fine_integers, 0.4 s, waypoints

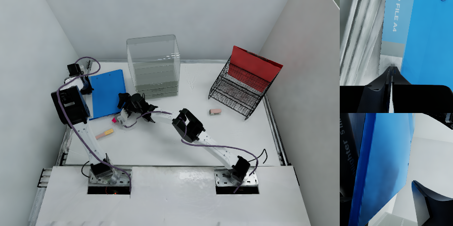R 437 301 35, 40 87 -31, 12 28 95, 55. L 485 508 36, 51 22 -83, 39 -92 -1, 0. Camera -166 17 965, 48 0 -88, 0 -100 0
43671,30080,3482,4930,22993,16729,5550,48481,50838,3591,-28349,-5637,-8588,0

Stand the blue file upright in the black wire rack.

42685,30899,3749,4642,23049,16874,5594,47543,49994,2648,-28742,-5608,-7850,0
